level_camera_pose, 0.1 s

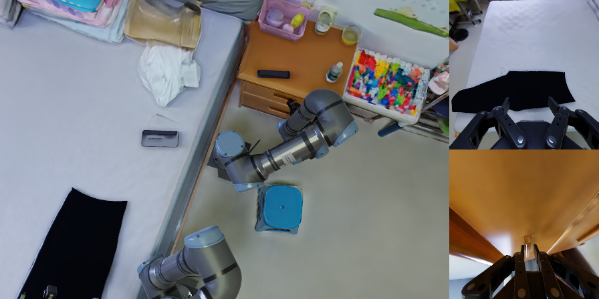R 333 1844 662, -44 16 88, -8 97 -22, 25. L -587 1302 -217, -45 88 16, 34 0 94, 88. Camera 1718, 0 98 22, 100 0 0
R583961416456516588492597478025 L353826196455588516534500594088

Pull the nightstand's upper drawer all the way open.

R583961415456516588492597478000
